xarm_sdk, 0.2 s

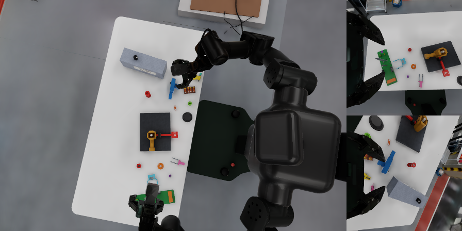R 432 -265 97, 53 10 -84, 42 -89 15, 88. L 428 362 165, 15 -9 -98, -99 -1 -15, 94. Camera 368 57 1193, 2 -11 -99, -98 -22 1
right.set_servo_cartesian([432.2, -265.4, 96.7, 169.6, -31.0, 30.6])
right.set_gripper_position(792)
left.set_servo_cartesian([427.7, 362.2, 164.5, -171.4, -5.1, -90.5])
left.set_gripper_position(850)

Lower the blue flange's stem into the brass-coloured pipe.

right.set_servo_cartesian([431.8, -257.5, 105.5, 177.7, -20.5, 16.8])
right.set_gripper_position(788)
left.set_servo_cartesian([427.8, 362.2, 164.6, -171.4, -5.1, -90.5])
